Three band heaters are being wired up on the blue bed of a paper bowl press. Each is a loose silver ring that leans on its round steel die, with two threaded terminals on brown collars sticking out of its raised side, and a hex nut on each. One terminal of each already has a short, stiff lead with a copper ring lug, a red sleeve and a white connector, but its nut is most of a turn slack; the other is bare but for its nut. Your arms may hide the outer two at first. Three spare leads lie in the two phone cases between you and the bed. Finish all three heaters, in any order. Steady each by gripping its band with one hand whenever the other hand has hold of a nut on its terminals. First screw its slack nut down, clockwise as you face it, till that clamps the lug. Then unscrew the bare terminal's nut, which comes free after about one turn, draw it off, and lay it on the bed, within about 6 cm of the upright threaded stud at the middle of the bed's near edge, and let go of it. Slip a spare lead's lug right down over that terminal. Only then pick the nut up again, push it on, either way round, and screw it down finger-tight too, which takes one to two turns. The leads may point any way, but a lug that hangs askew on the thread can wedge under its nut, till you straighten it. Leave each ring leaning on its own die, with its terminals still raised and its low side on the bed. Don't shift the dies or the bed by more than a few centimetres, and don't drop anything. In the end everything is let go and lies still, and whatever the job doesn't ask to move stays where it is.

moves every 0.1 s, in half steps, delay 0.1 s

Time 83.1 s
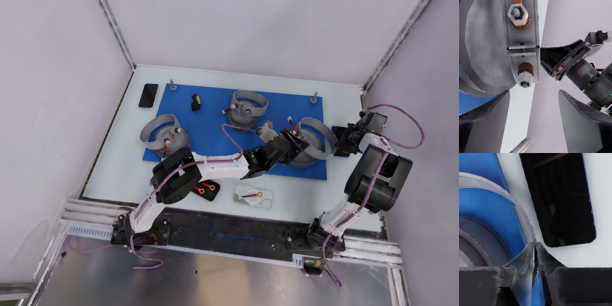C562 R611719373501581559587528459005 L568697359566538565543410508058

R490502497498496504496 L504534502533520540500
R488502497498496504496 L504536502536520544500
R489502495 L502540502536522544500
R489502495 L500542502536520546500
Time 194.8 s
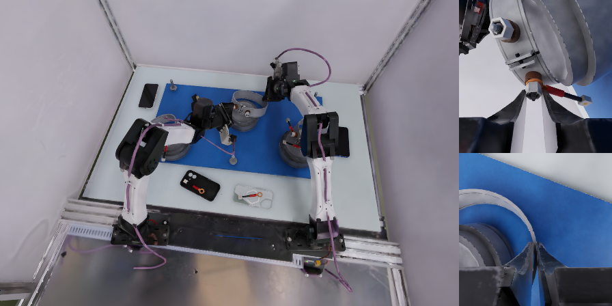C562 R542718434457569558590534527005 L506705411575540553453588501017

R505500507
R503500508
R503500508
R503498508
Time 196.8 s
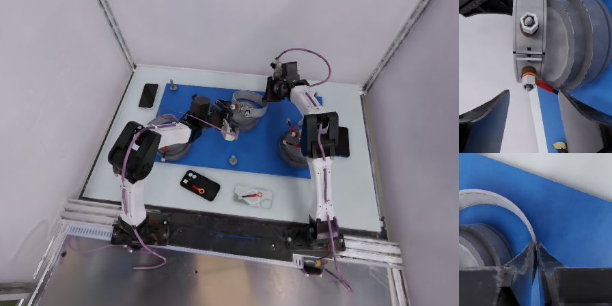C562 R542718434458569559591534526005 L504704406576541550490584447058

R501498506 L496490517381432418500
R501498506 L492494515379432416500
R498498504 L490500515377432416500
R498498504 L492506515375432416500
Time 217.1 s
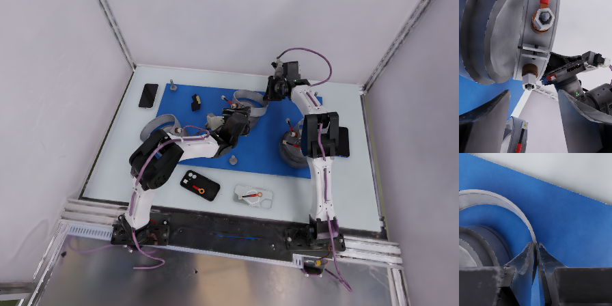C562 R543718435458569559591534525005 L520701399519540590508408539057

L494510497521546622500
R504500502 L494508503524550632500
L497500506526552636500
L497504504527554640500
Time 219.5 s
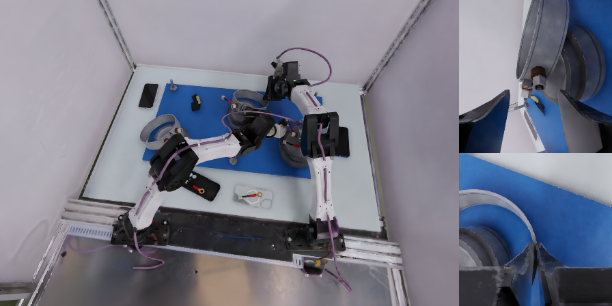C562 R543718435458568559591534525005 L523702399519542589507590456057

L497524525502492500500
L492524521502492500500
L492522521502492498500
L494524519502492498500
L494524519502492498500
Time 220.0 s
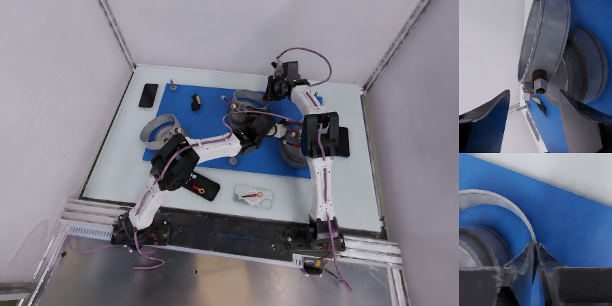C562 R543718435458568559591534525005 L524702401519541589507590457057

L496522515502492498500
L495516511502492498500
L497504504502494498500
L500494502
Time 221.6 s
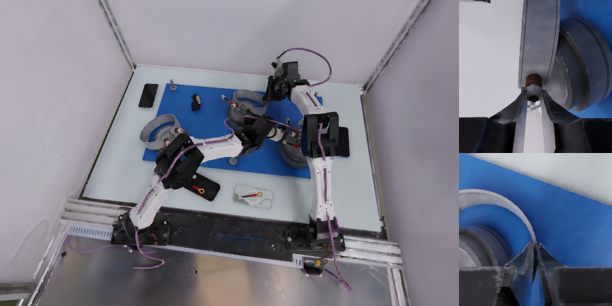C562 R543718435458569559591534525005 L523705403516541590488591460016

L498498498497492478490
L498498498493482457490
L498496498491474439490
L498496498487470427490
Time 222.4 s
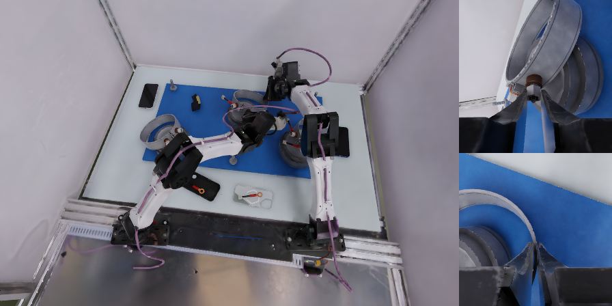C562 R543718435458569559591534525005 L523704403514538591542581460015

L496498497480468414490
L496498497480470414490
L496498497478470416490
L495498495480470416490
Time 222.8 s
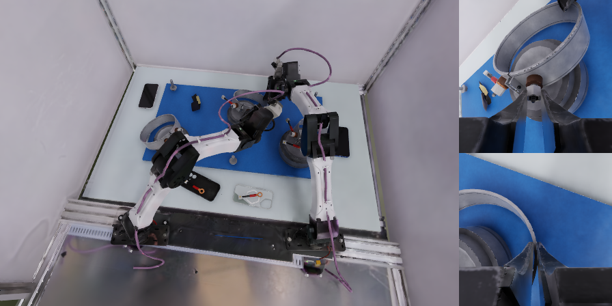C562 R543718435458569559591534525005 L522704403513538592576555467015

L495500495480470414490
L497500494479468408490
L497500494481468406490
L497500494481470408490
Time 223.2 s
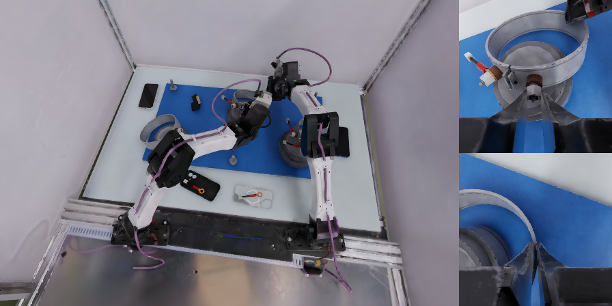C562 R543718435458569560591533525005 L522703403512539591597514481015

L497500494481470410490
L499500494481472412490
L501500492481470412490
L501500492483468407490
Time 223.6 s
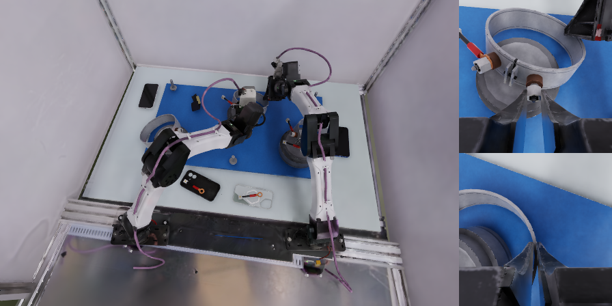C562 R543718435458569560591533525005 L521703403512540591598481495015

L501500494483468407490
L501500494483470411490
L501498494483472411490
L501498494483472411490
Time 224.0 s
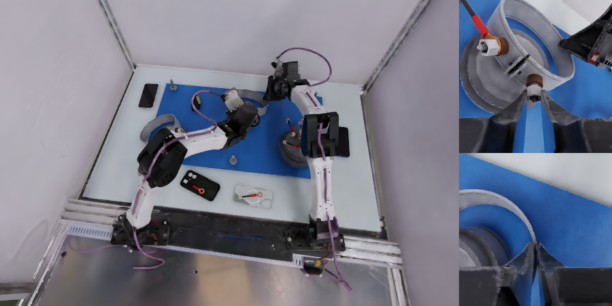C562 R543718435458569560591533525005 L520704404511540591582445514015

L503498494483472409490
L503496494483470405490
L503496496485470407490
R498502498 L501496494485470409490
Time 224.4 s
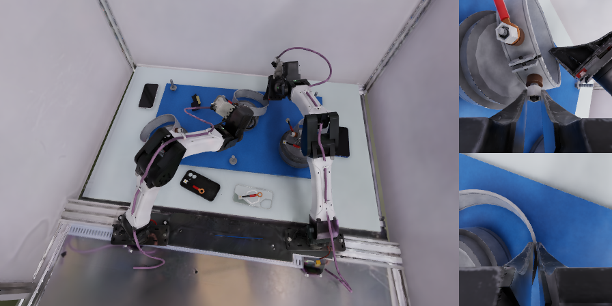C562 R543717436459568560591532525005 L520704404512541591550419530015

R498502496 L501494494485472411490
R498502496 L499496492487476421490
R498504496 L495498491487478429490
R498504496 L495498491489484443490
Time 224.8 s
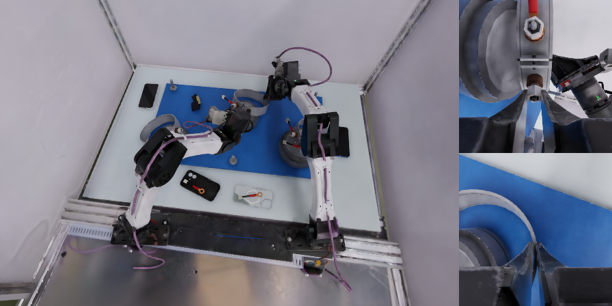C562 R543717436459568561591532525005 L520705403513541590514409539016

R498504496 L498496486493492463490
R498502498 L500494484496500480490
L500494482497504490490
L500494480498506496490
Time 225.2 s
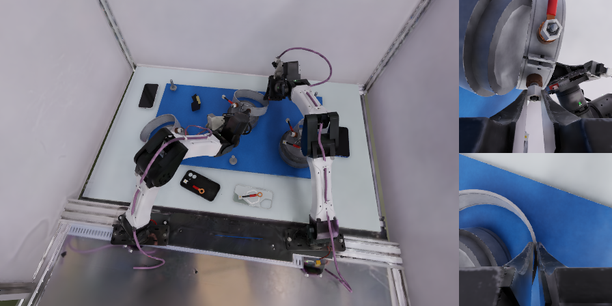C562 R544718435459569560591533524005 L519705403514540590498409541016

L502494480498506498490
L502494480498506500490
L502494480498506502490
L502494482498506502490
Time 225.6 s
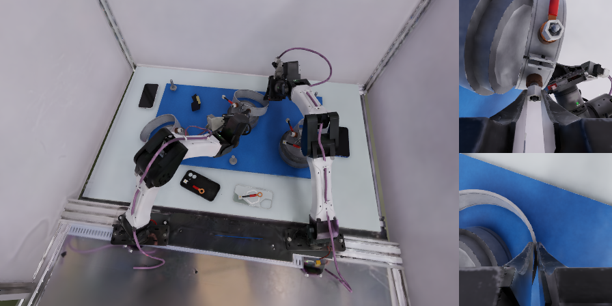C562 R544718435459569560591533524005 L519705403514540590496409541016

L502494482498506502490
L500494482498506502490
L500496484498506502490
R498500504 L499498488498504502490
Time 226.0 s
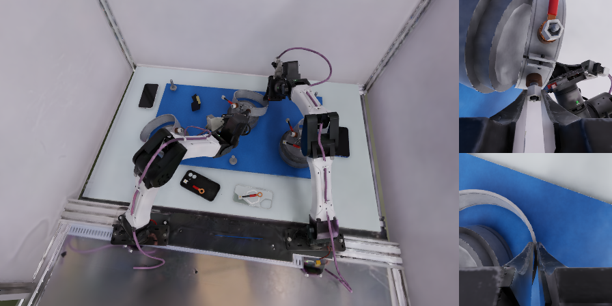C562 R543717435459570559591533525005 L519704402515540590496409541016

R499500506 L501500494
R501500506
R501500506
R501500506
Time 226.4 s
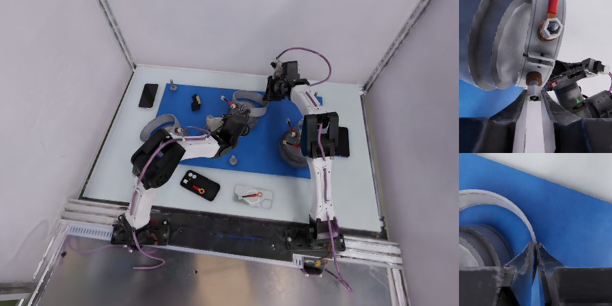C562 R543717434458570559591533525005 L519704401516541590496409542016

R498500504
R498500504 L499498492
R498502504 L498494484
L497488474
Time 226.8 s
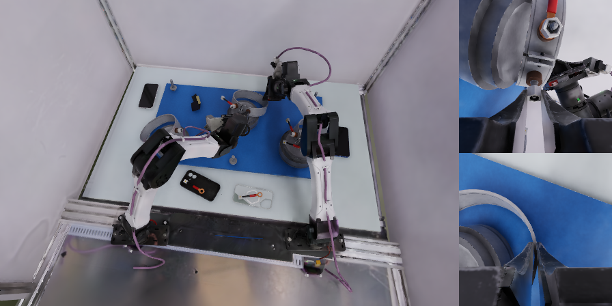C562 R542717435458569559591533526005 L519703400516541590498409542016

L494486466
L488488471491504513490
L481496480483506526490
L474504487476510535490
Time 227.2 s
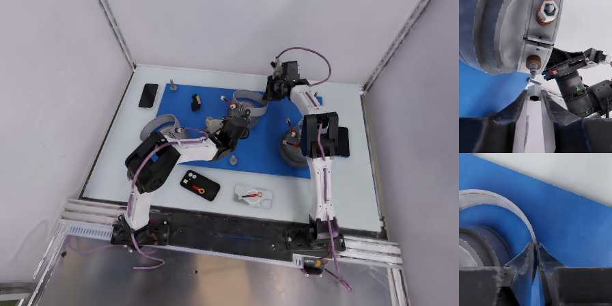C562 R542717435458569559591533526005 L518701395517544588502410544016

L476508487473516540490
L470512487469520542490
L462518486467520542490
L457522481467522542490
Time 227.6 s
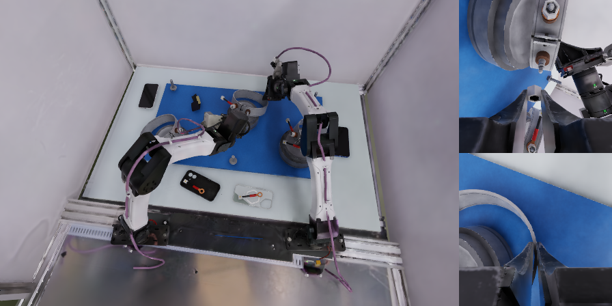C562 R542717435458569559591533526005 L516701392516558580522419554016

L455528475465526542490
L454530471465528541490
L454526471464530539490
L454526469466530536490
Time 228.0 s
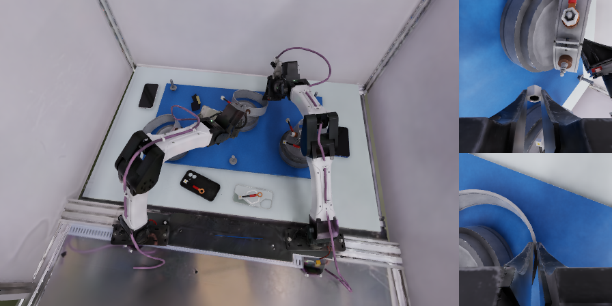C562 R542717435458569559591533526005 L509704388512574567546436562016

L454528465466532534490
L455530463464534533490
L457532461464534533490
L459532461463536531490
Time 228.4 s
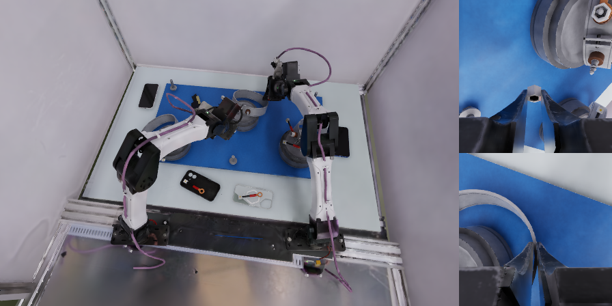C562 R543718435458569559591534525005 L504706383511584553564453561015

L461542458461536531490
L462554454459538531490
L462562454457538531490
L464568452455540530490
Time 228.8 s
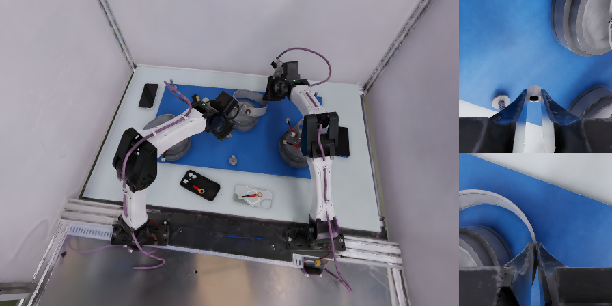C562 R543718435458569559591534525005 L500708377509592539579469553015

L466566452455540528490
L470562455455540526490
L473558457456540523490
L477556458454540522490
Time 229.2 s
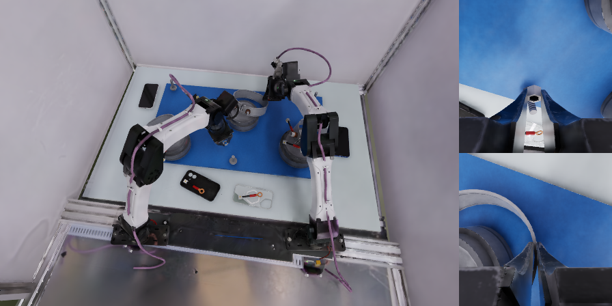C562 R543718435458569559591534525005 L497713372506597522591485540015

L475556459454540520490
L479556462460542517490
L480554466468542516490
L483548472473534513490
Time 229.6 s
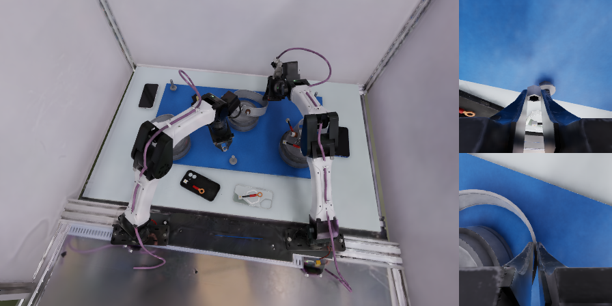C562 R543718435458569559591534525005 L497717368504600509597494524015

L486542482481522508490
L490542487485512508490
L491544491489504505490
L491548493489500507490
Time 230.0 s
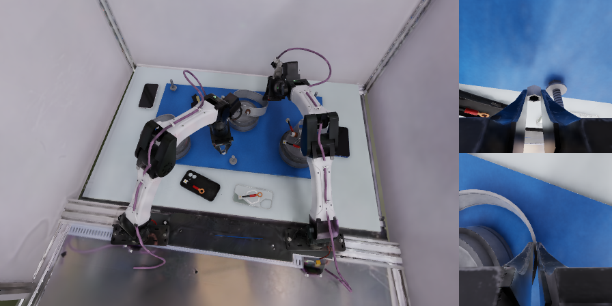C562 R543718435458569559591534525005 L496718367503600505599496514015

L491554491489500507490
L491554491489498507490
L491552491489498507490
L491546491489498507490
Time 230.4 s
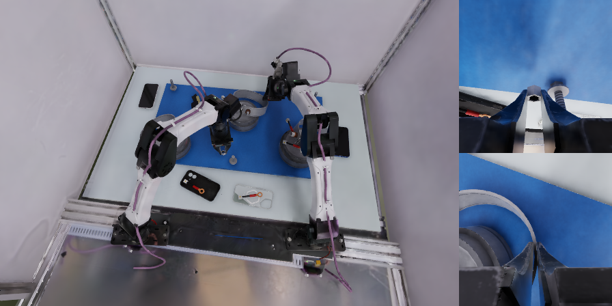C562 R543718435458569559591534525005 L496720367503600505599496514015

L491544491489498507490
L491542491489498507490
L491542491489498507490
L491538491489498507490
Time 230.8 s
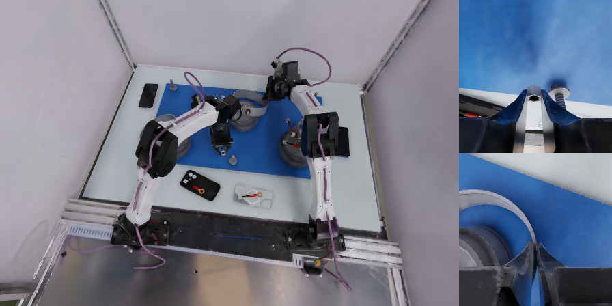C562 R543718435458569559591534525005 L495722366502600503599498514015

L493524493493498505490
L496506497
L498494500
L498494502
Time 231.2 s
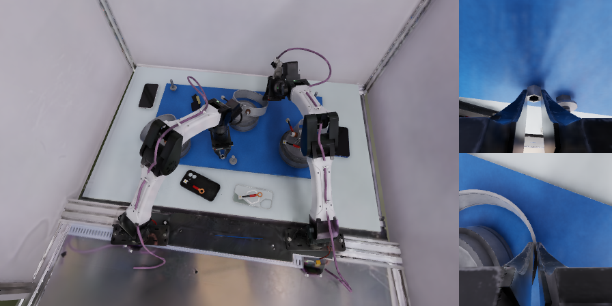C562 R543718435458569559591534525005 L495726366499600500599501514015

L500494504
L500494504
L500494504
L500494502
L500494502
L500494502
L500494502
L500494502500498498514
L502494502500498498509
L502494502500500498508
L502494500
L502494500
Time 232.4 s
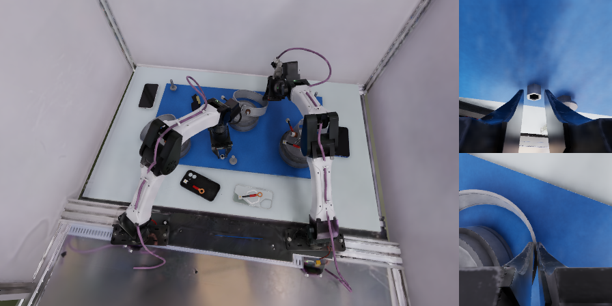C562 R543718435458569559591534525005 L495726366500600500599500515024

L502494500
L502496502
L502496502
L502496502
L500486500
L500474500
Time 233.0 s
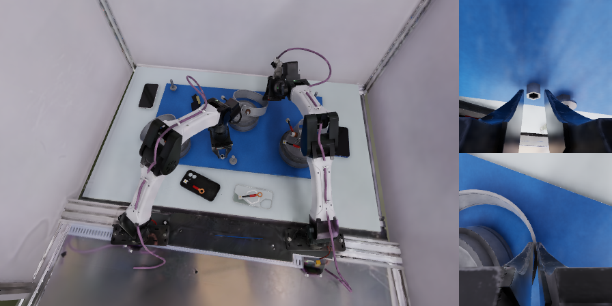C562 R543718435458569559591534525005 L495726366500600500599500515024

L500456500
L500444500
L476450483502508500500
L452462466500518502500
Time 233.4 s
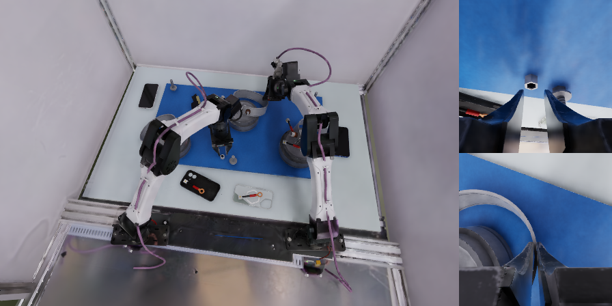C562 R543718435458569559591534525005 L495720367501600501599499514024

L431478442498524502500
L428492438500524502500
L432506440502524500500
L444514438504524500500
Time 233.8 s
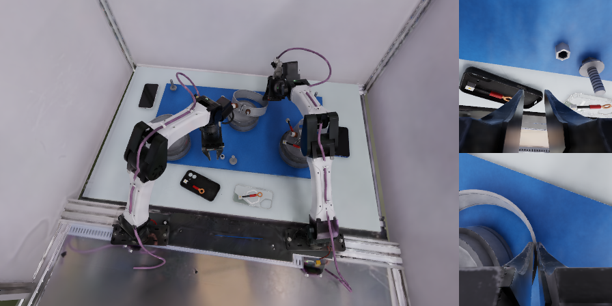C562 R543718435458569559591534525005 L484716356498600498600502505024

L450518437504524498500
L454520435504524498500
L472518455504520498500
L489514479506558497500
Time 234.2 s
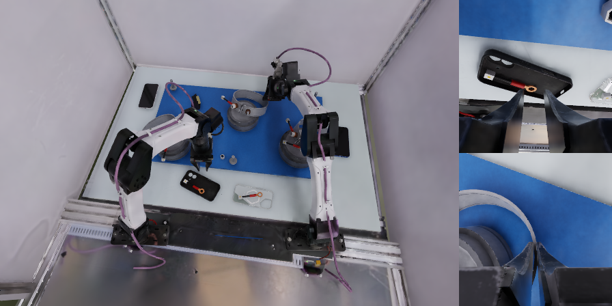C562 R543718435458569559591534525005 L475716345498600497600502497024

L504514498506598497500
L506516499504632500500
L504516500502652502500
L502514504502658502500
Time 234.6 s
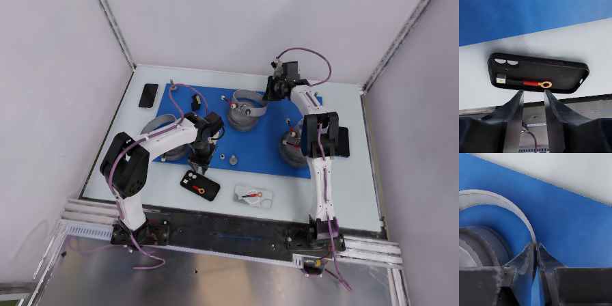C562 R543718435458569559591534525005 L475716344500600500587500451024

L501516508502662504500
L501516508502664504500
L501516508502666504500
L499516506502666504500
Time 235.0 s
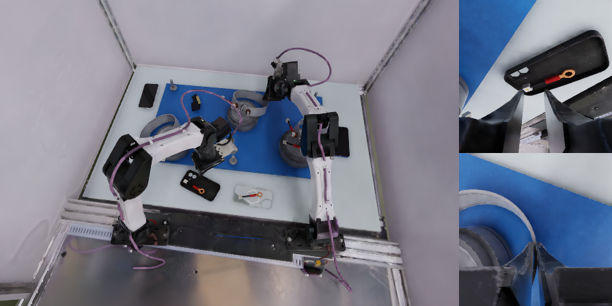C562 R543718435458569559591534525005 L475717344500600500522500402024

L497514504502666504500
L490514481502628502500
L486516463502590500500
L482520450502556500500
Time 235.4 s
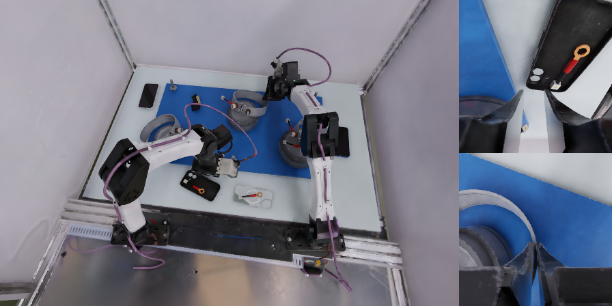C562 R543718435458569559591534525005 L474717342500600500468500405024

L484522454502536500500
L492520467502522500500
L497522474502518500500
L499524476500514502500
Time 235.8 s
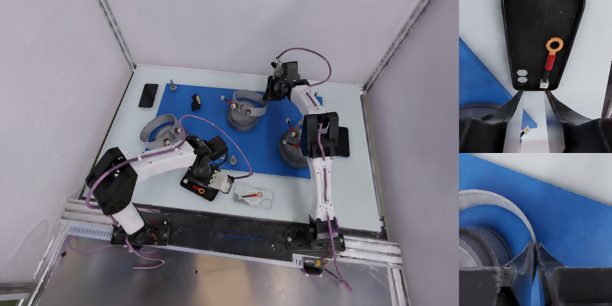C562 R543718435458569559591534525005 L471718336501600501456501410024

L497526474500514502500
L497524474500514502500
L495522476500512502500
L497520478500512502500
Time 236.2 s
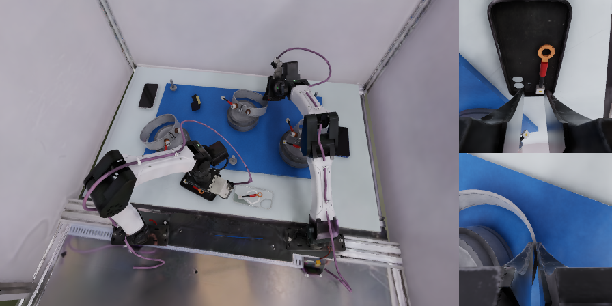C562 R543718435458569559591534525005 L471720333501600500452501412024

L497520478500512502500
L496520480500510502500
L494518487500508502500
L495514491500506502500
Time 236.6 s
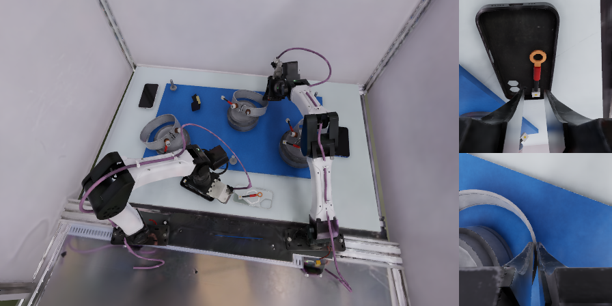C562 R543718435458569559591534525005 L471721331501600501450501413024

L495514493500506502500
L495514493498506502500
L495514493498506502500
L497512494
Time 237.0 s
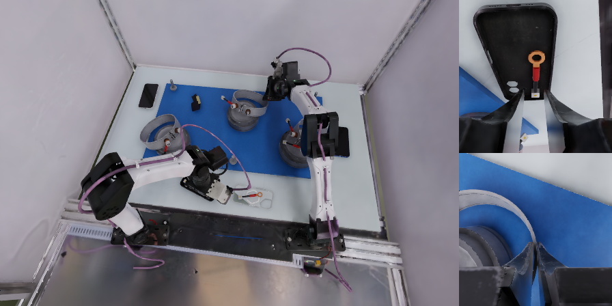C562 R543718435458569559591534525005 L471721331501600501449501414024

L500510496
L500506498
L500504498
hold
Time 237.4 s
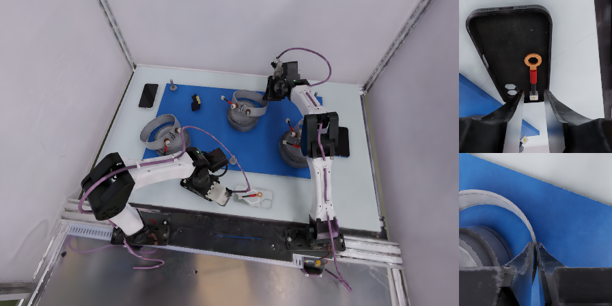C562 R543718435458569559591534525005 L471722330501600500447501415024

hold
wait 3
L498514500
L498524502
L497530504
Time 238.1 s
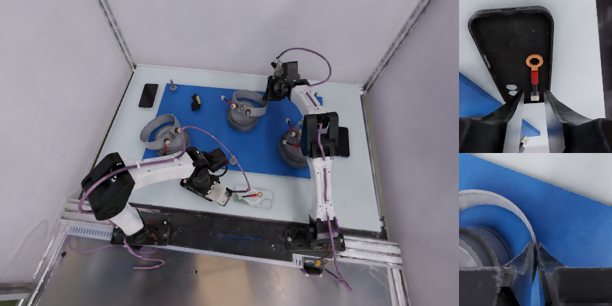C562 R543718435458569559591534525005 L471723330501600501447501415024

L498530504
L501524506
L503522506
L501522508
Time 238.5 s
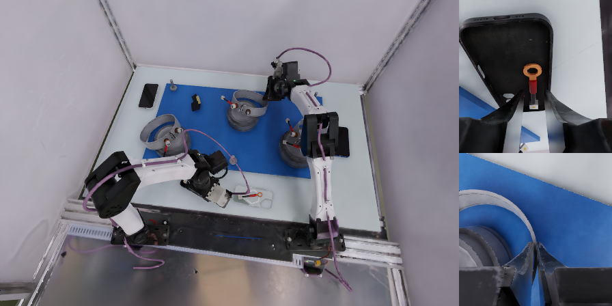C562 R543718435458569559591534525005 L471727330501600500447501415024

L499524506
L499518506
L499512506
L499506506
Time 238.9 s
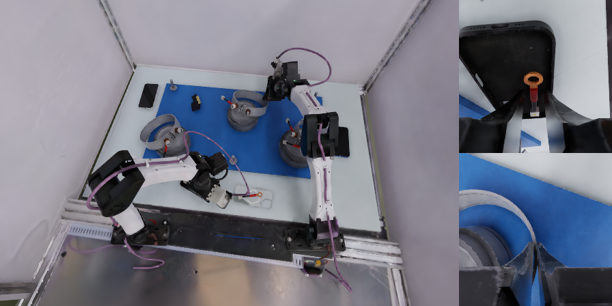C562 R543718435458569559591534525005 L471729330501600500446501416024

L497504506
L497504504
L495504505
L496504502
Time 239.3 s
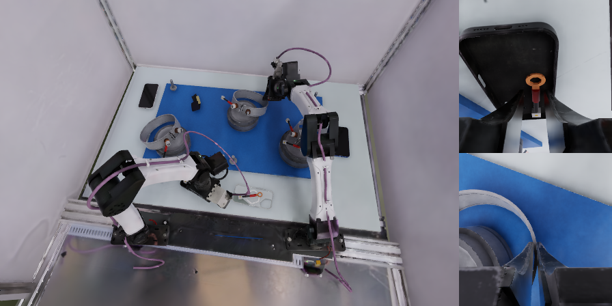C562 R543718435458569559591534525005 L471729331501600501447501416024

L496502502
hold
hold
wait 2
L500500498500500500476
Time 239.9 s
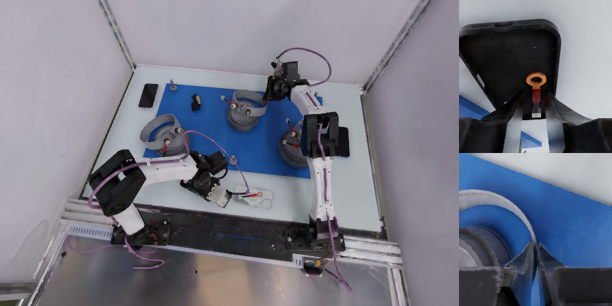C562 R543718435458569559591534525005 L471730331501600500447501415024

L500500500500500500476
L500500498500500500486
L500500500500500500493
L500500500500500500493
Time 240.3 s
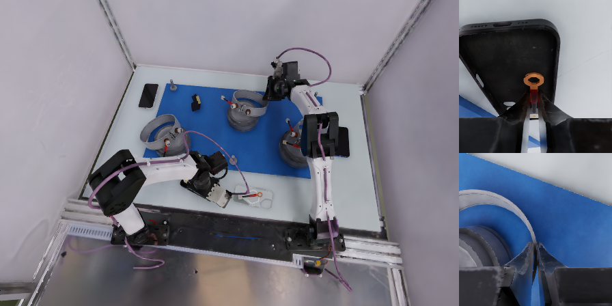C562 R543718435458569559591534525005 L470730331501600500447500415008

L500500500500500500493
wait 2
L500496500
L500494500
L500476500
L500460500
L502440500
L506422503
L514426512517492492493
